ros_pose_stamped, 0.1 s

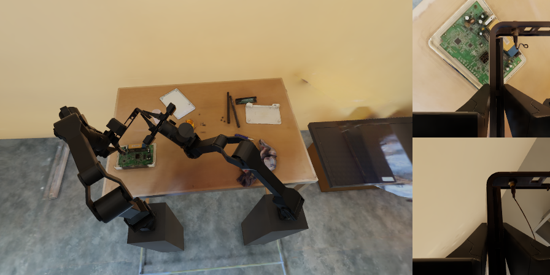R 371 256 195, 52 78 35, -71 62 -34, 9. L 247 363 158, 27 -19 -94, 71 -63 33, 9. Camera -156 46 886, 50 -3 -87, -8 -100 -1
right_pose: {position: {x: 0.3705, y: 0.2558, z: 0.1947}, orientation: {x: -0.357, y: 0.445, z: 0.249, w: 0.782}}
right_gripper: {position: 0.0089}
left_pose: {position: {x: 0.2472, y: 0.3631, z: 0.1581}, orientation: {x: 0.898, y: 0.406, z: 0.083, w: 0.145}}
left_gripper: {position: 0.0088}

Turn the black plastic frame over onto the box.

right_gripper: {position: 0.0360}
left_pose: {position: {x: 0.2470, y: 0.3619, z: 0.1579}, orientation: {x: 0.898, y: 0.406, z: 0.081, w: 0.148}}
left_gripper: {position: 0.0000}
